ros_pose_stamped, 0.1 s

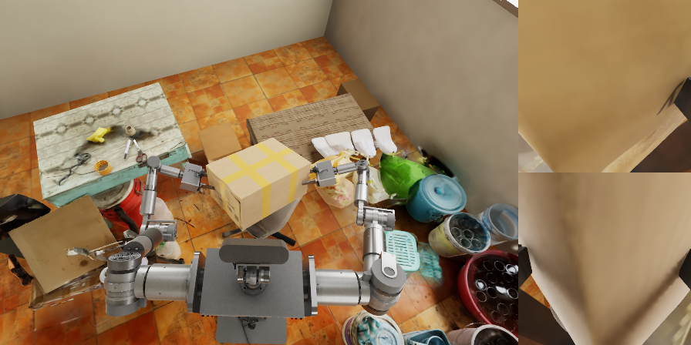R 570 -248 176, -12 93 -35, 93 -2 -37, 73. L 522 224 186, -7 -93 -36, -93 -6 35, 71. Camera -92 -6 1440, 48 0 -88, 3 -100 2
right_pose: {position: {x: 0.5702, y: -0.2483, z: 0.1756}, orientation: {x: -0.657, y: -0.492, z: -0.283, w: 0.496}}
right_gripper: {position: 0.0727}
left_pose: {position: {x: 0.5216, y: 0.2235, z: 0.1864}, orientation: {x: 0.666, y: -0.486, z: 0.299, w: 0.481}}
left_gripper: {position: 0.0713}

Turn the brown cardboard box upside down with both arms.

right_pose: {position: {x: 0.5713, y: -0.2453, z: 0.1652}, orientation: {x: -0.649, y: -0.509, z: -0.296, w: 0.481}}
right_gripper: {position: 0.0706}
left_pose: {position: {x: 0.5226, y: 0.2214, z: 0.1746}, orientation: {x: 0.661, y: -0.498, z: 0.307, w: 0.470}}
left_gripper: {position: 0.0702}
